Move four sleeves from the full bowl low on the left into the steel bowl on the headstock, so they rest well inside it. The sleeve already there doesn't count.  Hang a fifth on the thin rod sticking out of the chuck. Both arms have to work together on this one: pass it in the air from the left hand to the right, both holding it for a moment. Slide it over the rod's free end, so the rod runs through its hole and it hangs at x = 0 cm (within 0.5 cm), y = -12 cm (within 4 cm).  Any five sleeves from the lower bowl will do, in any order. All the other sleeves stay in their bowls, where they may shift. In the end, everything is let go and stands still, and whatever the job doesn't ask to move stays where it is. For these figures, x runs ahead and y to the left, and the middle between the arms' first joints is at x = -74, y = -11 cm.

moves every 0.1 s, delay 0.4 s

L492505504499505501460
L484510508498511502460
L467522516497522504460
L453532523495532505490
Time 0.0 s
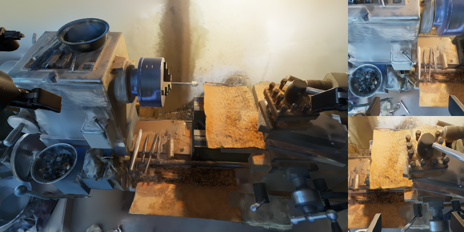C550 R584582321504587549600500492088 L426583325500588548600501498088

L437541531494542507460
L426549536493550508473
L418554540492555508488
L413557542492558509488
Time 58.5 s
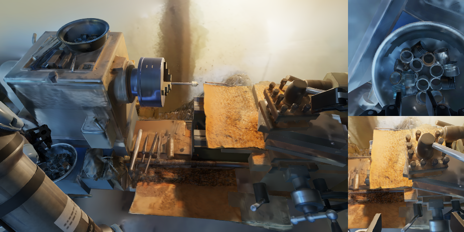C550 R584582321504587549600500492088 L358699357490597523546525415035

L498524509
L498521508
L498515506
L499510504
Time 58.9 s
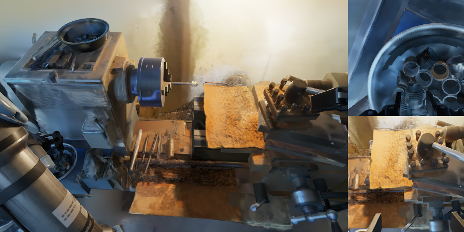C550 R584582321504587549600500492088 L359710361486595527543530415035

L499506503
L500503502
hold
hold
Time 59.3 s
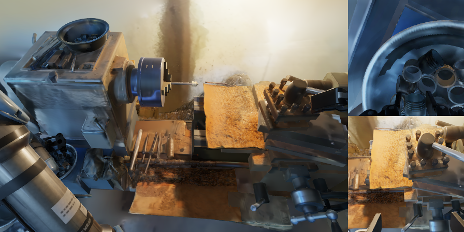C550 R584582321504587549600500492088 L359714362486595527542531415035

hold
hold
hold
hold
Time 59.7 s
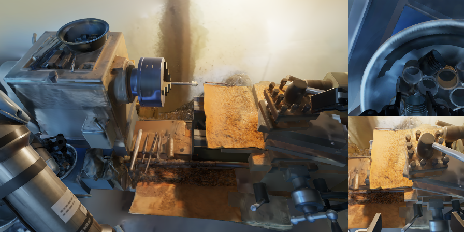C550 R584582321504587549600500492088 L359715363486595527542531415035

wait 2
R500500500500500500461 L500500500500500500464
R500500500500500500461 L500500500500500500464
R500500500500500500461 L500500500500500500464
hold
R500500500500500500474 L500500500500500500471
R500500500500500500489 L500500500500500500471
L501490497500500500471
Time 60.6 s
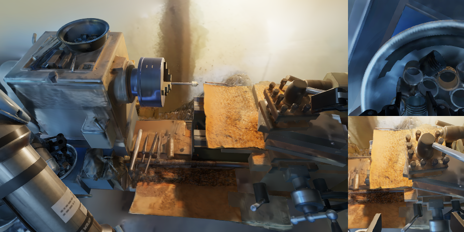C550 R584582321504587549600500492074 L359715363486595527542531415029

L503480494
L505465488500497500490
L506452483500495500490
L507434476500485500490
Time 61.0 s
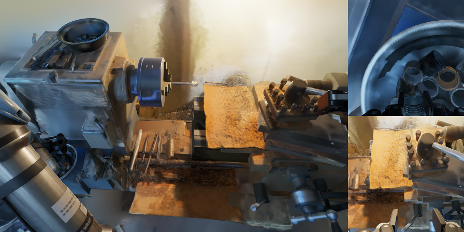C550 R584582321504587549600500492048 L359715363486595527542531415028

L508420469500477500490
L509407463499468500490
L511399459499463501490
L520395460499460501490
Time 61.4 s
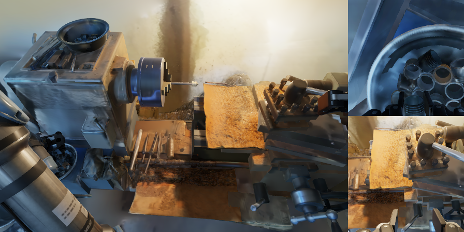C550 R584582321504587549600500492048 L360706360485595527545531416028

L528394461500458501490
L544398467500458501490
L557402473500457501490
L571409479500457501490
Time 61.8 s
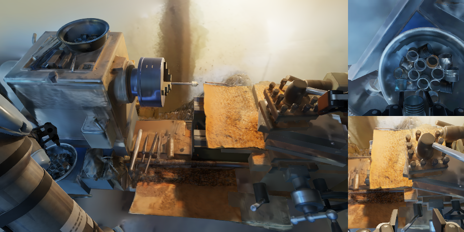C550 R584582321504587549600500492048 L362681351477595521568530434028

L579413485500457501490
L588420489500457502490
L593425492500457502490
L599433495500457502490
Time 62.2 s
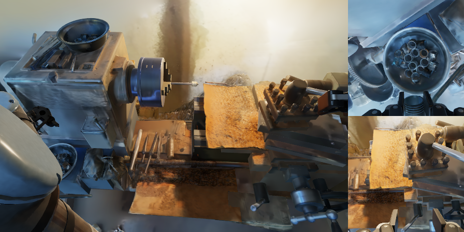C550 R584582321504587549600500492048 L373660345472595512585530458028

L603439498500457502490
R491505499503495496500 L608447501499457501490
R482510498505491492500 L611454503499457501490
R462521498511481483500 L614462506499457501490
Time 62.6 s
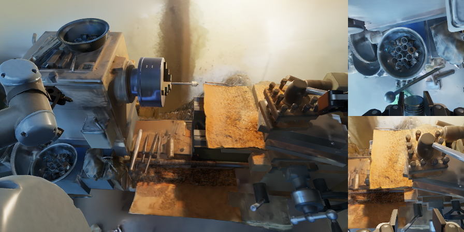C550 R584582321504587549600500492048 L397639343469595500595531495028

R445531499516473475500 L615470508499457501490
R428540504522464467500 L617478510499457501490
R416547508526458462500 L618485513499457501490
R410549516528454460500 L619492515498457501490
